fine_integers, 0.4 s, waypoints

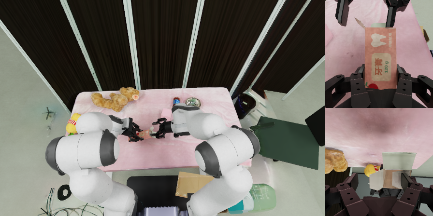R 418 70 169, 9 86 -50, -99 6 -8, 69. L 387 148 134, 4 -74 -67, -100 -6 0, 44. Camera -116 16 1197, 57 0 -82, 3 -100 2
41798,7042,16948,-15451,15710,8038,6879,38701,14800,13379,17858,-16852,7849,4351

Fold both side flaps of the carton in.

41682,6854,17107,-15421,15707,7930,6876,38736,14841,13354,17845,-16830,7850,344
